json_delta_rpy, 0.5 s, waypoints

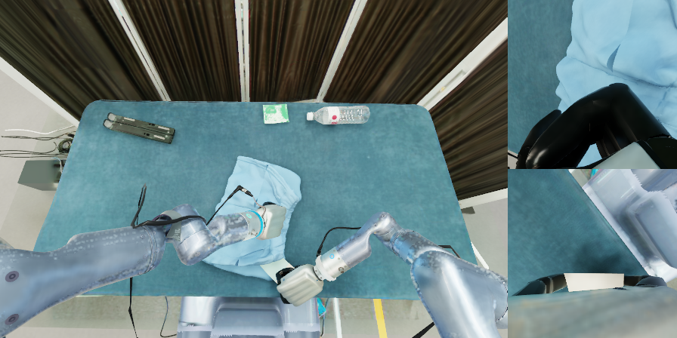R 213 -117 26, 5 -3 -100, -77 63 -6, 62, tips -20 85 129, -31 137 140, -33 76 90, -45 76 72, -61 78 61. L 364 -3 114, 19 49 -85, -4 -86 -51, 63, tips -3 83 130, 11 137 141, 18 75 89, 32 78 73, 50 79 67. Camera 272 -7 751, 36 1 -93, 2 -100 0

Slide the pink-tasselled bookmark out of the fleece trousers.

{"right": {"position": {"x": -10.8, "y": -124.4, "z": -1.6}, "rotation": {"roll": 0.1, "pitch": 0.2, "yaw": -10.3}, "grip": 0.20, "thumb": {"thumb_x": 0.0, "thumb_y": -0.1, "thumb_z": 0.1}}, "left": {"position": {"x": 0.0, "y": 0.1, "z": 0.0}, "grip": 0.62, "thumb": {"thumb_x": 0.0, "thumb_y": -0.3, "thumb_z": 0.2}, "index": {"index_x": 0.0, "index_y": 0.2, "index_z": 0.0}}}
